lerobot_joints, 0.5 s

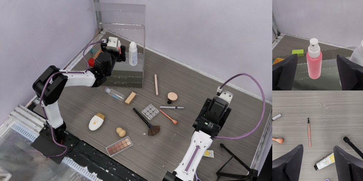R joints -1 76 71 -35 0 0, 372 -309 227, 77 -1 -64, -1 -100 1, 51. L joints -15 97 54 45 -32 0, 501 260 228, 96 28 3, 28 -96 2, 65. Camera -231 -288 1215, 47 28 -84, 51 -86 0
{"right_j1.pos": -1.5, "right_j2.pos": 76.1, "right_j3.pos": 71.2, "right_j4.pos": -35.1, "right_j5.pos": 0.0, "right_j6.pos": -0.2, "right_grip.pos": 57, "left_j1.pos": -15.5, "left_j2.pos": 97.4, "left_j3.pos": 54.5, "left_j4.pos": 45.4, "left_j5.pos": -31.7, "left_j6.pos": 0.4, "left_grip.pos": 73}

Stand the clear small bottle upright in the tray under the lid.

{"right_j1.pos": -1.5, "right_j2.pos": 76.1, "right_j3.pos": 71.2, "right_j4.pos": -35.1, "right_j5.pos": 0.0, "right_j6.pos": -0.2, "right_grip.pos": 58, "left_j1.pos": -24.4, "left_j2.pos": 83.2, "left_j3.pos": 42.9, "left_j4.pos": 40.3, "left_j5.pos": -41.7, "left_j6.pos": 0.4, "left_grip.pos": 73}
